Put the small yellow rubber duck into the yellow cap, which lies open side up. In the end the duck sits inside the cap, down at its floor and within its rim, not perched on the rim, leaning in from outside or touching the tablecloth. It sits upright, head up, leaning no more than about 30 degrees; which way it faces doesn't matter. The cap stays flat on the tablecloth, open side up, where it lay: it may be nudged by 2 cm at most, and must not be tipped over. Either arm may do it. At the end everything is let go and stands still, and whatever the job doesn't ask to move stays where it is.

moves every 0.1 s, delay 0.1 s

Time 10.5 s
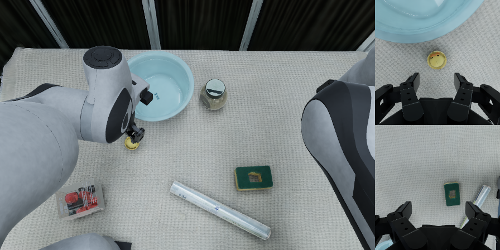C569 R572638302502600503493503400085e562556182 L458688318493599490581500442055e452548235

done
